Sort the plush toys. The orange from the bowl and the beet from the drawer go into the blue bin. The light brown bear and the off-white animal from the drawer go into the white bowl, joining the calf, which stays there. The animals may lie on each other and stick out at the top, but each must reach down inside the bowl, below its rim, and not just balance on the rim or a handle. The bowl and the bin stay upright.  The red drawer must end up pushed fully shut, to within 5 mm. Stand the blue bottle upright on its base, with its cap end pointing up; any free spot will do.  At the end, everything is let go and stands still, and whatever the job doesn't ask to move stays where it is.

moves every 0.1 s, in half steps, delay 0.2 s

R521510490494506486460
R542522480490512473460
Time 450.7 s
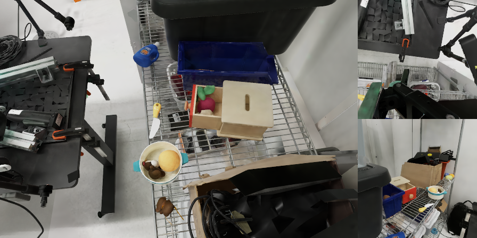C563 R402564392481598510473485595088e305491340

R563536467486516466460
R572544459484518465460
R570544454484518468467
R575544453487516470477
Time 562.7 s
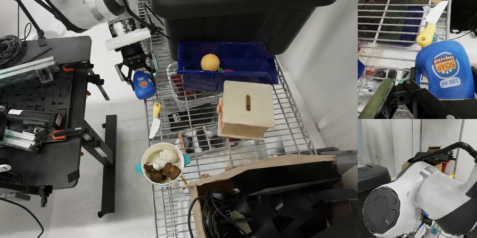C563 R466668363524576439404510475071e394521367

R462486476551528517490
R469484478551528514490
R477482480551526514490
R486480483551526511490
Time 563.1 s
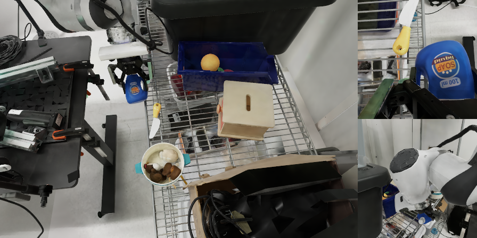C563 R460667358508590457400505492071e392514355

R497480489552524510490
R507480493552524507490
R517482500554524505490
R527484504555522504490
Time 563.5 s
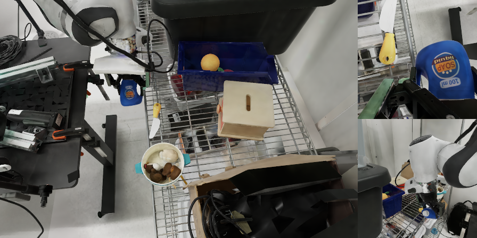C563 R457664355496598480400498505071e389511342

R540484514555522501490
R550488521557520500490
R562496531558518498490
R575502541559516500490
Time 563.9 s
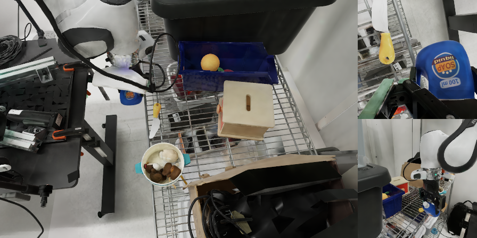C563 R459660355492599506402491515071e387511329

R588508548561512498490
R594512553564510498490
R594518553564506498490
R588522550562504497490
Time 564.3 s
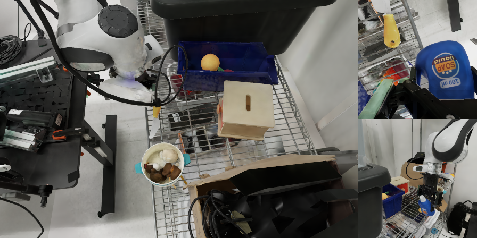C563 R465658360493595532402487517071e387516317

R574522536549502498490
R561530527541502498490
R551532520533502498490
R544532515528502497490
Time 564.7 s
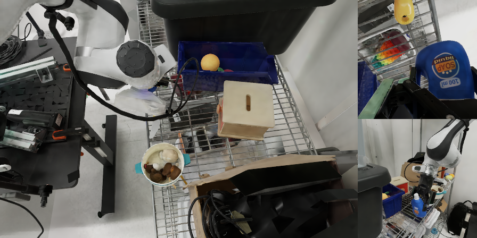C563 R472660366492585552402483512071e390527306

R540530511525502497490
R535524507521502498490
R533522501517504500490
R530524498511504500490
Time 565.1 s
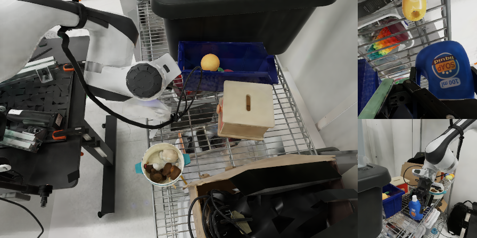C563 R474663368492580560402483509071e392535301

R528524497508504500490
R525524497508504500490
R524520496506504500490
R524518496506504500490
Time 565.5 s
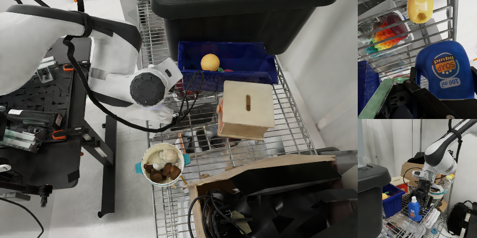C563 R475665368492578562402483509071e393538300

R523516494506504500490
R523514494506504500490
R523514494506504500490
R523514494504504501490
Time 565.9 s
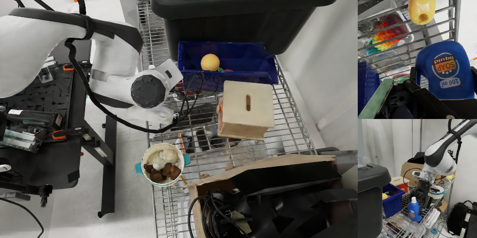C563 R475666369492578563402483508071e393540299

R518512496
R514512497
R507510499
R503506500
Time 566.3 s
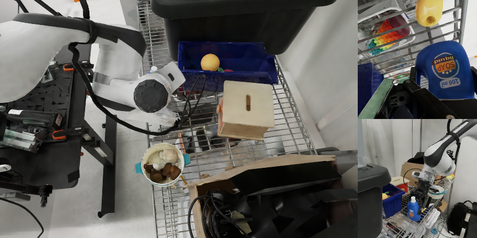C563 R477666368493576565402483510071e394542299

hold
hold
R496496499
R496496496
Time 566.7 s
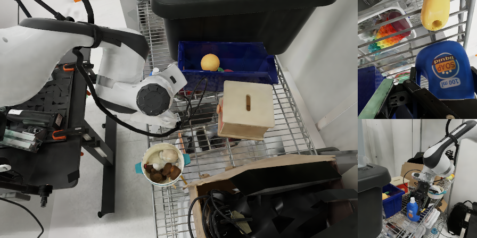C563 R478668368493576565402482510071e394543299

R494496494
R494496494
R496496496
R496496496
R496496499
R496496499
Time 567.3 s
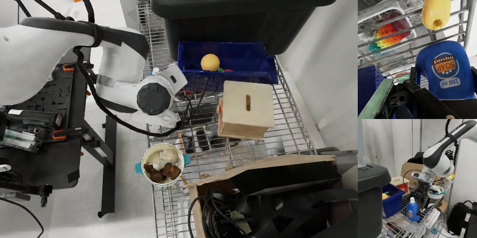C563 R478668368493576565402482510071e395543299

R494498500
R494500500
R493502501
R496502501
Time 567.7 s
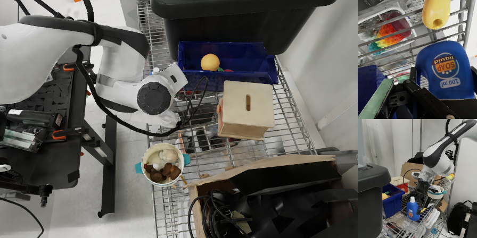C563 R478667368493576564402482510071e394542299

hold
hold
hold
hold
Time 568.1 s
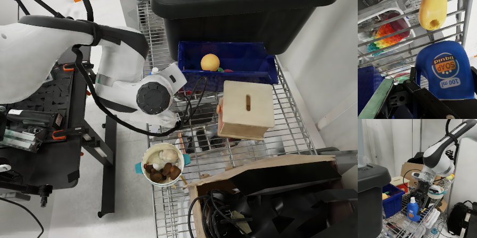C563 R478667368492576564402482509071e394542300

R503500500500502497518
R501500501500502497518
R501500501500502497518
R501500499501502499511
hold
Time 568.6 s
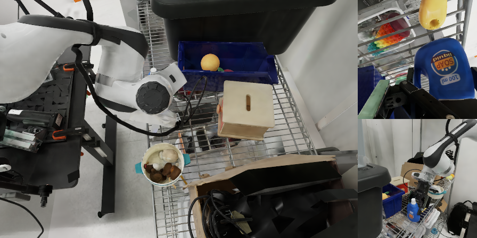C563 R478667368493576564402482510087e394542300

hold
hold
hold
hold
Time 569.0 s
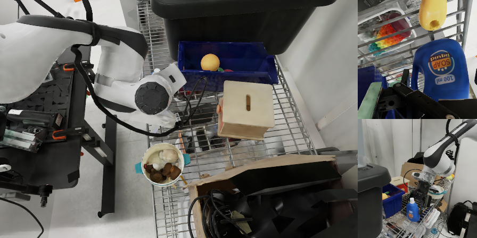C563 R478667367493576564402483510089e394542299

R501498504
R501498504
R501498504
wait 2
R503482486
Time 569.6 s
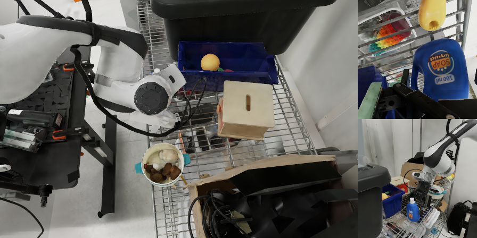C563 R478667368493576564402483510089e394542299

R504462470
R504440456
R501424445
R495400439
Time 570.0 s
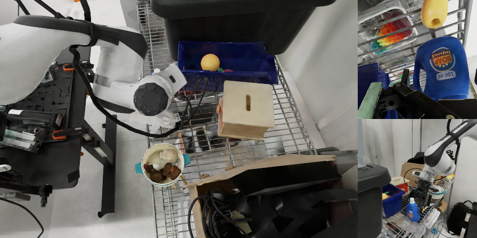C563 R479664365495576565402484512089e392540298

R493382439
R488408458496496504500
R484442476496496504500
R483476492496496504500
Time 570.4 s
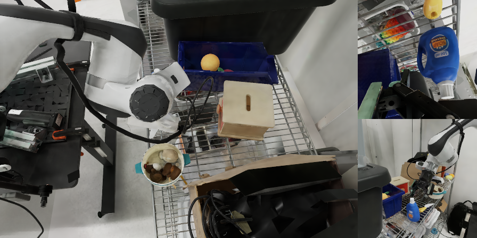C563 R481650357496575566402484512089e387534296

R483496503499496504500
R486500503
R492500500
R494498497
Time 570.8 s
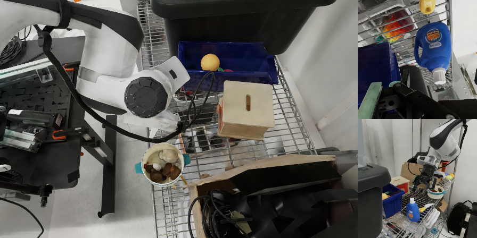C563 R480647356495576565402484511089e385530296

R499498496
R500498494
R503498494
R503498494
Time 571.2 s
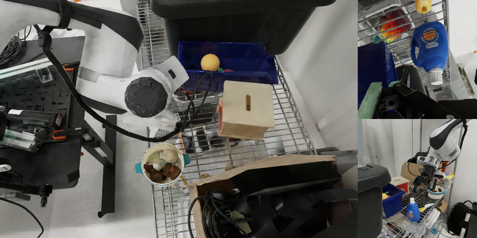C563 R479647357494576565402483510089e385530296

R504500496
R504500499
R504502501
R504502501
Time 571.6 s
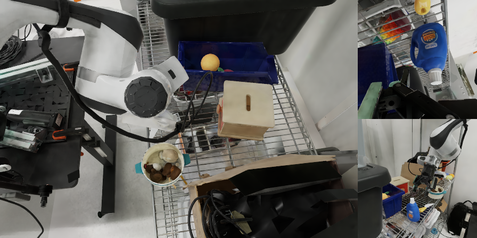C563 R479646356494576565402483511089e385529297

R504502501
R504502501
hold
hold
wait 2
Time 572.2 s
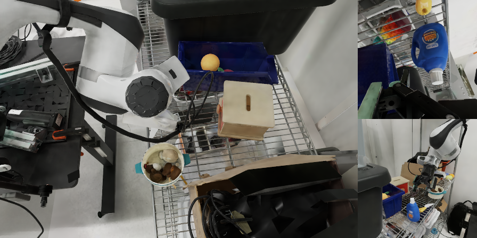C563 R479646356494576564402483510089e385529297

hold
hold
hold
hold
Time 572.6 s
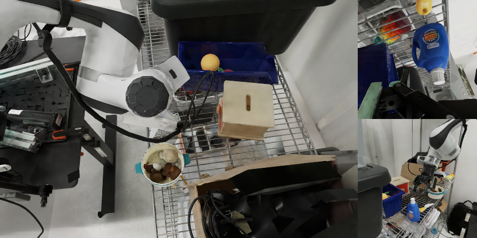C563 R479647356494576564402483510089e385529297

hold
hold
hold
hold
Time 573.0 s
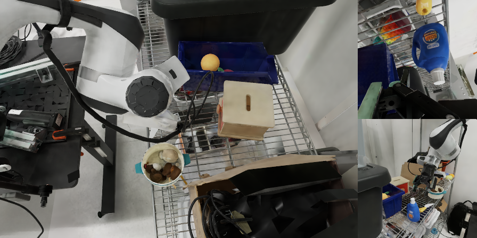C563 R479647356494576564402483510089e385529297

hold
hold
hold
hold
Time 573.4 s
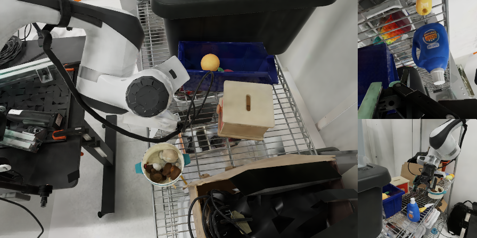C563 R479647356493576564402483510089e385529297

done
